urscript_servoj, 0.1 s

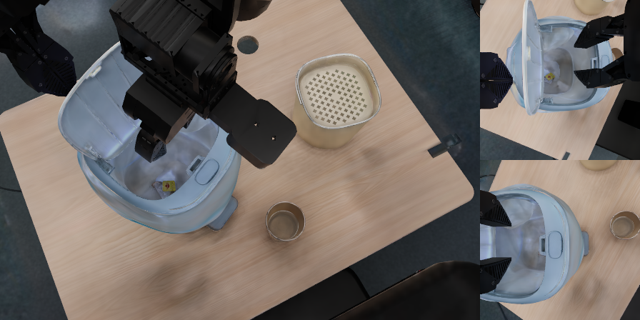R joints -96 -27 88 -98 7 -44 87, 398 15 293, 18 9 -98, -45 89 0, 42. L joints -115 17 -127 -49 47 -39 -93, 499 109 340, -21 -11 -97, -45 89 0, 0. Camera 157 30 835, 29 -15 -95, -45 -89 0
servoj([-1.6799, -0.4743, 1.5426, -1.7026, 0.1248, -0.7635, 1.5180]) # right
rq_move(155) # right
servoj([-2.0010, 0.2929, -2.2175, -0.8515, 0.8227, -0.6885, -1.6312]) # left
rq_move(255) # left

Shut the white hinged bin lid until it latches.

servoj([-1.6803, -0.5238, 1.5446, -1.7317, 0.1123, -0.7453, 1.5235]) # right
rq_move(156) # right
